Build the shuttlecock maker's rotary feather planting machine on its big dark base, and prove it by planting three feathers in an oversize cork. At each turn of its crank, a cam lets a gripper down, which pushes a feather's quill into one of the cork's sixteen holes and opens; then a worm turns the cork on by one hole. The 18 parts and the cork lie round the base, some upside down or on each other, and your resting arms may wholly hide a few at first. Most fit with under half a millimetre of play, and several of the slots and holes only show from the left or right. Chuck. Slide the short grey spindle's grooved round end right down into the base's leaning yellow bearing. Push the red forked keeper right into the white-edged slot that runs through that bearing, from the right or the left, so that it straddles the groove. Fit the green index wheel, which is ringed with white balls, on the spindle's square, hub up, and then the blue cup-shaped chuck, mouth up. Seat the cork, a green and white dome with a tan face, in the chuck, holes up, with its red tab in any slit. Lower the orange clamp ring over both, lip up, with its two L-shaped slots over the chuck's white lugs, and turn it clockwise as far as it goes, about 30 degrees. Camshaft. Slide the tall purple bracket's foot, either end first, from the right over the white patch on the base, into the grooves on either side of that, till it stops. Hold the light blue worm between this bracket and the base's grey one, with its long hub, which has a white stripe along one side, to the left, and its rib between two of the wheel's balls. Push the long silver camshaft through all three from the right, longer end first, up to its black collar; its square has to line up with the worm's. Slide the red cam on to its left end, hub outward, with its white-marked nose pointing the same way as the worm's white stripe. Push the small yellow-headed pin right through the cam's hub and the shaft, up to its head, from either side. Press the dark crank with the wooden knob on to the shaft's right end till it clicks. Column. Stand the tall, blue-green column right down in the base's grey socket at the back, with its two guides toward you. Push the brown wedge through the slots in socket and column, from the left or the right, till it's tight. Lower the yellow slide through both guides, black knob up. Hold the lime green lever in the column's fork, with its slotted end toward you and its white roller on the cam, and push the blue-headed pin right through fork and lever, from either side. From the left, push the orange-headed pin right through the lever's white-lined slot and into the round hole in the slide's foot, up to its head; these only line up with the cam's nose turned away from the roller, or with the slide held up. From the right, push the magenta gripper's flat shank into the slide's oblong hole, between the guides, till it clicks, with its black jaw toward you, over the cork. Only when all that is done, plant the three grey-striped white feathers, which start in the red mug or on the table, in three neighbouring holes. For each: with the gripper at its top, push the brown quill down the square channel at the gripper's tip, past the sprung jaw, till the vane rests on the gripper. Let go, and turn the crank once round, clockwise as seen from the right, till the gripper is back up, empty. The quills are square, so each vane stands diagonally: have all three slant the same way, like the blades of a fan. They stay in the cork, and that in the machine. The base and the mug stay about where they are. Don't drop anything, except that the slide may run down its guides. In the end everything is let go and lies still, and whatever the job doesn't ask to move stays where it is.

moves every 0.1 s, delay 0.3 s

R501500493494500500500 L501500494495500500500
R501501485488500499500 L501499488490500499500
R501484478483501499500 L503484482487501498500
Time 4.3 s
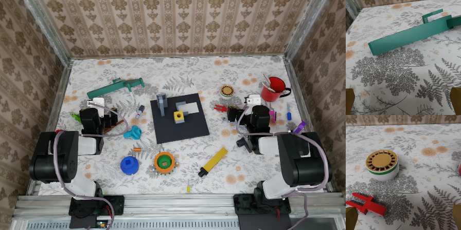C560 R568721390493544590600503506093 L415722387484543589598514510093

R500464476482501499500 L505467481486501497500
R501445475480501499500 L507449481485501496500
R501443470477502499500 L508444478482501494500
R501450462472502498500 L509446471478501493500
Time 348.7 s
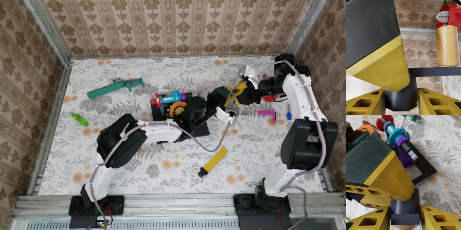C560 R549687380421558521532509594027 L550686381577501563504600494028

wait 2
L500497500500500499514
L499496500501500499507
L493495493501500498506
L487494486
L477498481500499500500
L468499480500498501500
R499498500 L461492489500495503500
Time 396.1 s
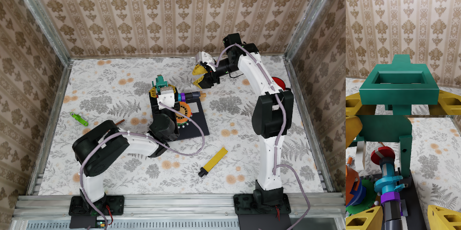C560 R513690400414551498498499600043 L485679385481486597598500519047

L501511481487498500500
L500503477487498498500
L496496473488497497500
L494496471488496497500
L495497464490498499494
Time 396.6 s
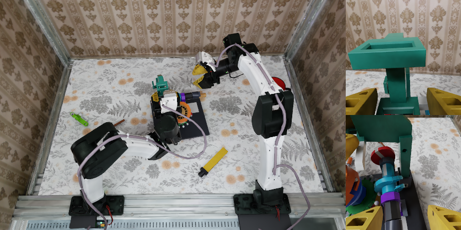C560 R513690400414551498498499600043 L487684381481495598598504519047

L496496459493501500494
L497493466497501499495
L488496477496502503494
L480501487495502507495
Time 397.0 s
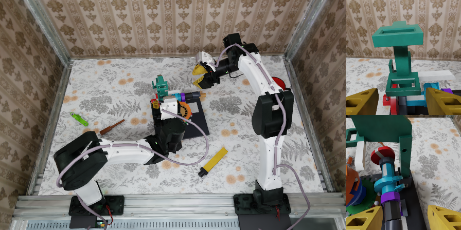C560 R513690400414551498498499600043 L487684372482506598598506517043

L477502490494504509500
L479501491493507509500
L478503496490509511500
L476507501487511514500
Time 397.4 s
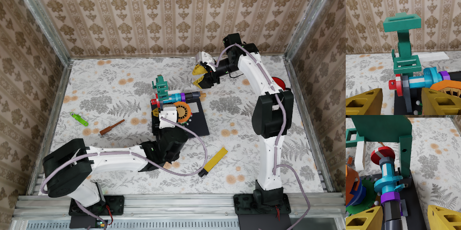C560 R513690400414551498498499600043 L486685364486511598598511513036

L472512506485510517500
L471515508483511519500
L473518506482512519500
L474518505481512518500
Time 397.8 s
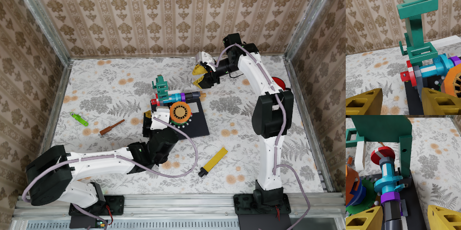C560 R513690400414551498498499600043 L479687363491519598597522505036

L475518503481513517500
L475518501480513516500
L475517498480513514500
L475516496479514513500
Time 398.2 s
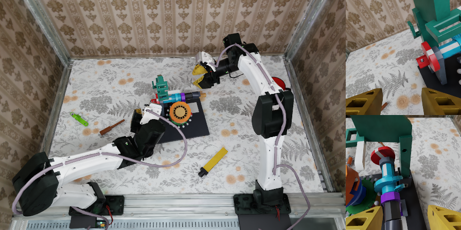C560 R513690400414551498498499600043 L469693366492534594592539493036

L476515494479515511500
L476513493479515509500
L479510491480516507500
L481507489480517504500
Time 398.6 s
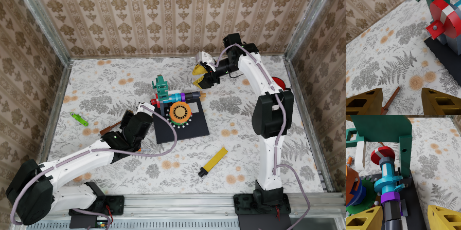C560 R513690400414551499498499600043 L459701367493553584584549476036

L483504488480518502500
L485501488480519499500
L487499486481520496500
L489498484482521494500
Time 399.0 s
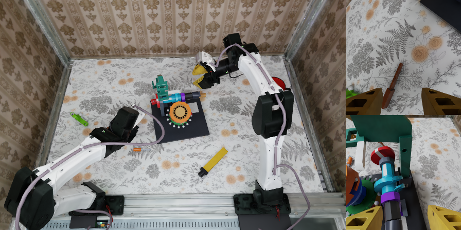C560 R513690400414551499498499600043 L448710364494572569576548456036

L491497483483522490500
L493495483485523487500
L495493486488523484500
L497492488490524481500
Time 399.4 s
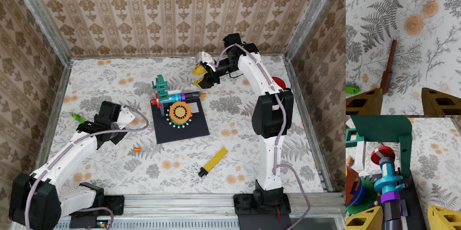C560 R513690400414551499498499600043 L439714360501586551571535439036

L496491494495523478500
L495489500500523475500
L490489510509521475500
L487489519515520475500
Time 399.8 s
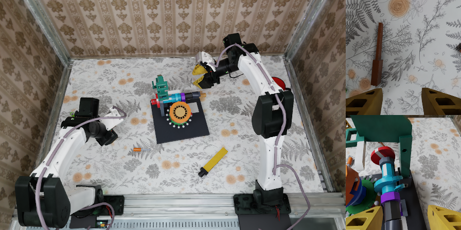C560 R513690400414551498498499600043 L432716356518592536565516426036

L483495521518515478500
L482499522519511482500
L483500522519508486500
L488497520517507490500
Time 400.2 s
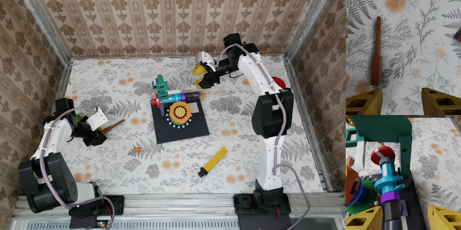C560 R513690400414551499498499600043 L424719357541586532559502419036

L493499516514505492500
L496500513512504493500
L497502512510503494500
L498503509508502494500
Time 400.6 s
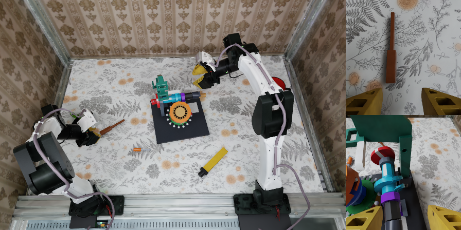C560 R513690400414551498498499600043 L417723360551577538556503418036

L499503506506502494500
L500502504506501494500
L501502504505501494500
L501501503505501494500
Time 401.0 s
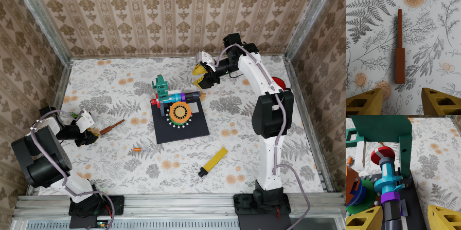C560 R513690400414551498498499600043 L414726363553575541555506417036

L501501504504501494500
L502500503504500494500
L503497502504501494500
L504495502504501494500
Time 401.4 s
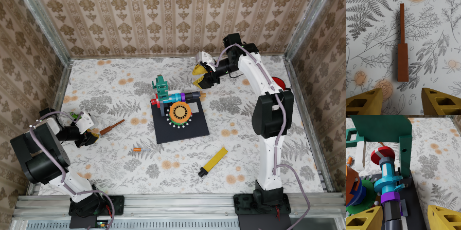C560 R513690400414551498498499600043 L413729363553574541555507417036

L504494502504501494500
L504494502504500494500
L504494502504500494500
L504495501503501495500
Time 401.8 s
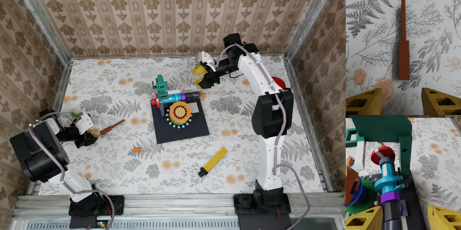C560 R513690400414551498498499600043 L413730363554573542555507417036

L504496500502501497500
L503498500
L502498499
L501499499
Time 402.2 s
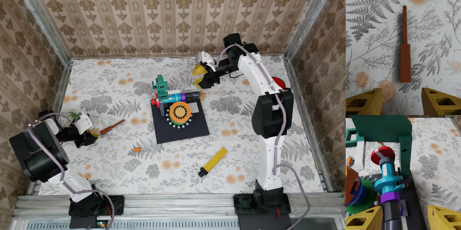C560 R513690400414551499498499600043 L413729364556570544555507417036

hold
hold
L504503500497500497500
L508505502495500493500
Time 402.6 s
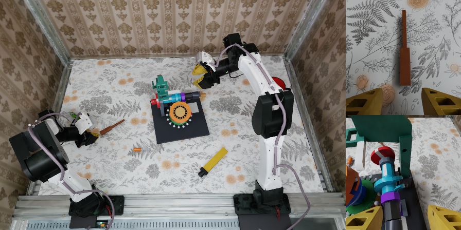C560 R513690400414551499498499600043 L414729364557569544555508417036

L509507503494500493500
L507506505495500493500
L505503506497499496500
L505502508
L506502510
L507504511
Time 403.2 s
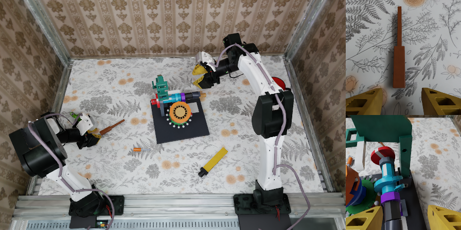C560 R513690400414551499498499600043 L415732363561568541556500417036

L505504510
L505505508
L506507507
L507507506
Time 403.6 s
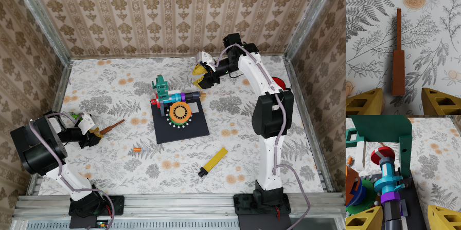C560 R513690400414551499498499600043 L417733365562567541556499417036

L508508507
L508507507
L506505507
L504504505
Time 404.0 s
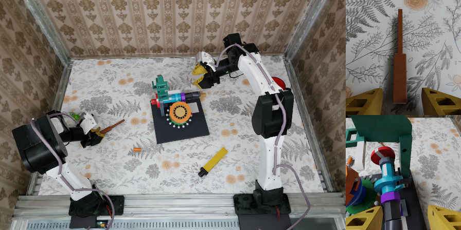C560 R513690400414551499498499600043 L418734366562567541556499417036

L502502505
L502502504
L503503503
L503502503
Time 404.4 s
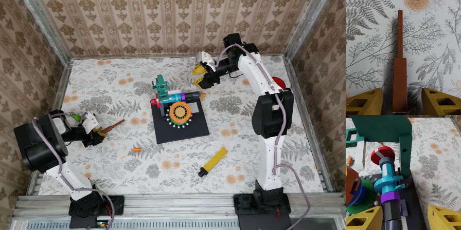C560 R513690400414551499498499600043 L419735367562567541556499417036

L502502502
L501501501
hold
hold
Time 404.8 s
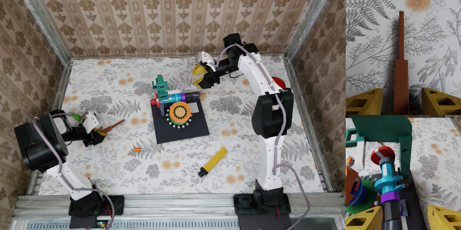C560 R513690400414551499498499600043 L419736367562567541556499417036

hold
hold
L500501500500501501464
L500501500500501501464
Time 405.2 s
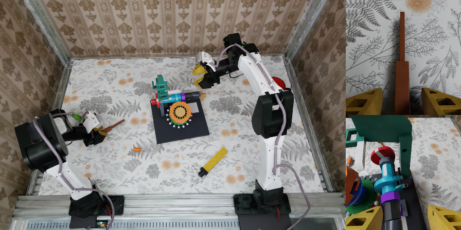C560 R513690400414551499498499600043 L420736368562567541556499417036

L500501500500501501486
L499501500500501501488
L499501500500501501488
L499501500500500501488
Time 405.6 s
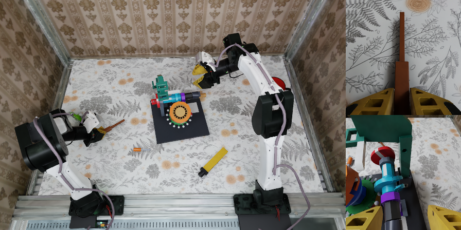C560 R513690400414551499498499600043 L420736368562567541556499417013

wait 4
L501492496498501500490
L504483493496501499490
L510475504496506498490
L514467518498510499490
L518467532501513500490
L522476533501514500490
L524487526498513499490
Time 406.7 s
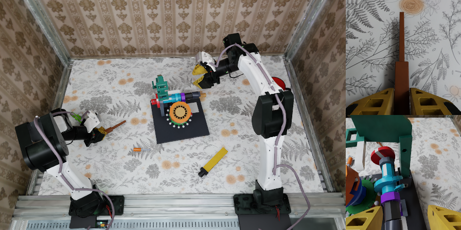C560 R513690400414551499498499600043 L422733368564567537553495415013

L526492523498513498490
L527491526499513499490
L527492526500512499490
L530494525501511499490
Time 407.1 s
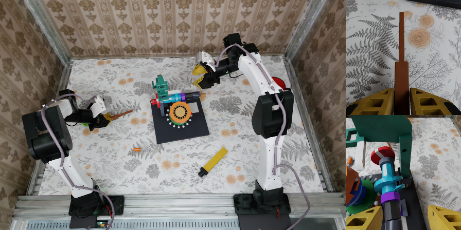C560 R513690400414551499498499600043 L429727380568567528539499408013

L529497521501509499490
L526498519501507499490
L521497517501505499490
L516498513
